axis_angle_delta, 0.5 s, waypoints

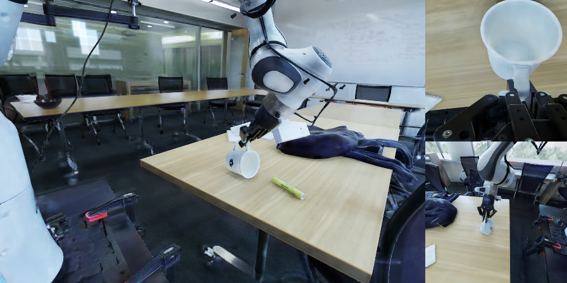R 606 109 114, 0 63 -78, -100 2 2, 16. Camera 81 -368 345, 60 74 -31, 78 -62 3

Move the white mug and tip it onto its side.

position: 0.1 0.1 0.0; rotation: 0.89 -0.37 0.27 0.3; gripper: 0.3
